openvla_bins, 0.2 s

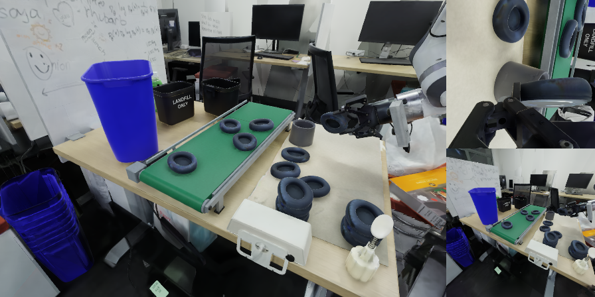R 398 -87 768, -79 20 58, -45 -83 -33, 74. Camera 465, 0 -85 -53

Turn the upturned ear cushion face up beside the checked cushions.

121 133 122 103 126 143 157
